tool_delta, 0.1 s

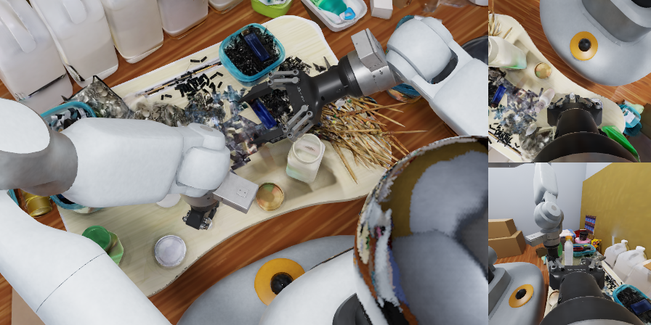R 6 1033 504, -89 38 -24, -26 -1 96, 75. L -67 1211 388, 0 100 0, -42 0 -91, 16. Camera 1230, 0 92 38, 100 0 0

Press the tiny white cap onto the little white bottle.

R500500500500500500501 L500500485500500500484
